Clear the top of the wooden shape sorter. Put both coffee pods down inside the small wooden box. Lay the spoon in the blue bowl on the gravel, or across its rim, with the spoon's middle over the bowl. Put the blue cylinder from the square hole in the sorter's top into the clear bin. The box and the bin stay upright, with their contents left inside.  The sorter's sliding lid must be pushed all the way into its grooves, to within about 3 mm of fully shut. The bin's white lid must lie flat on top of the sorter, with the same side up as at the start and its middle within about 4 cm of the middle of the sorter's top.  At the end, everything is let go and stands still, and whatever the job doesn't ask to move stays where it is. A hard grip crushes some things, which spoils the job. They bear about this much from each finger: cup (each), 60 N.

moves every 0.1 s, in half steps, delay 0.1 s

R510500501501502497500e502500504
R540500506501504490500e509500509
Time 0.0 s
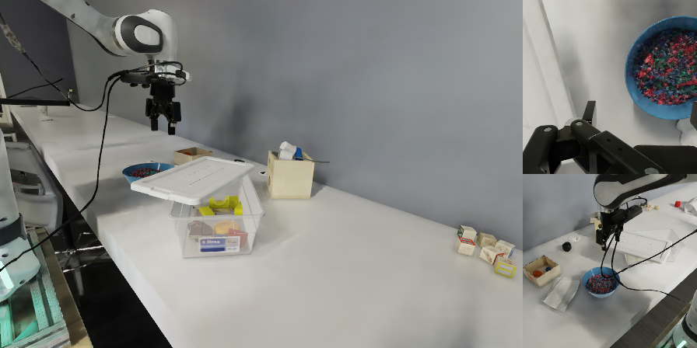C518 R421542459496600496418499557087e354447368

R582498512502510478500e519498522
R636494519501516465500e533498534
R682490528504520454500e548500549
R716482536507522446500e563502561
R739478544511522441500e575506570
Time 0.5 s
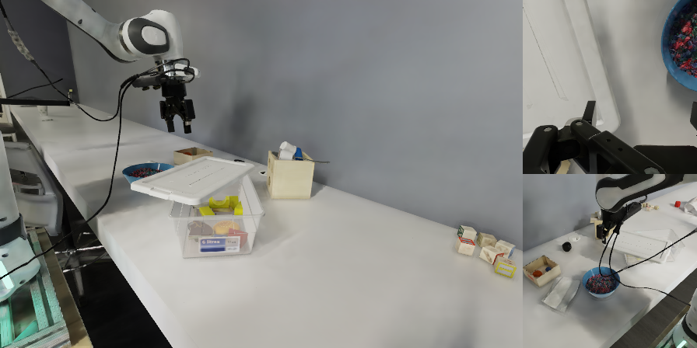C518 R439541460514599497422513562087e357447371

R749472550514518438500e585510576
R749470554516514438500e593516577
R739470560519508439500e599522576
R720476564519502444500e600528573
R696482566520496450500e599534569
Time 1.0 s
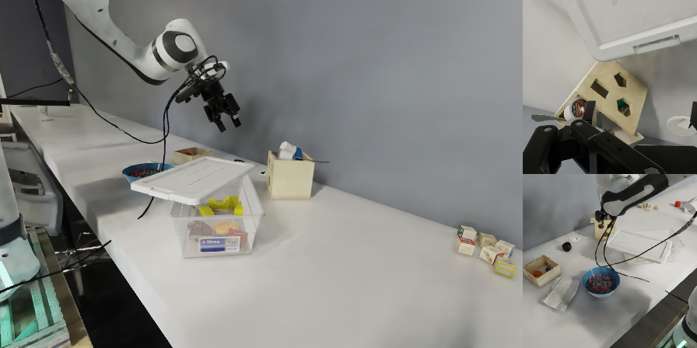C518 R482536467551586504438534570087e370449381

R668492565522490456500e596538562
R643502561521486463500e591538553
R617510554519484472500e581538544
R591516546515484478500e571536538
R568514540512486484500e558532530
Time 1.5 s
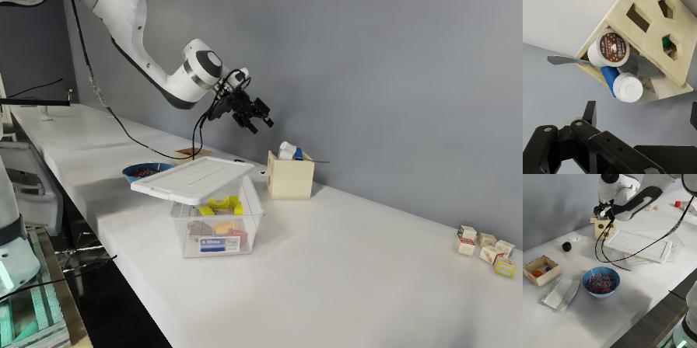C518 R508536476570570517442541570087e384454390

R547508531508488489500e541524521
R531500524505492493500e527516515
R522492515504496495500
R516490512504498495500
R514490508
